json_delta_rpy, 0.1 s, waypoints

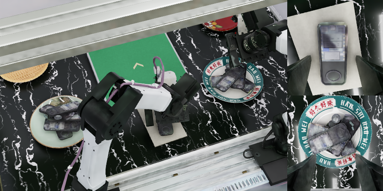R 268 -278 136, 56 0 -83, 0 -100 0, 64. L 214 0 23, 57 -9 -82, -17 -98 -1, 78. Camera -522 323 1198, 57 -20 -80, -33 -94 0

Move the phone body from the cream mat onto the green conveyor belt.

{"right": {"position": {"x": 0.0, "y": 0.7, "z": 0.4}, "rotation": {"roll": 0.4, "pitch": -0.3, "yaw": 0.5}}, "left": {"position": {"x": -0.1, "y": 0.5, "z": 0.8}, "rotation": {"roll": -0.1, "pitch": 0.0, "yaw": 0.3}, "grip": 0.42}}
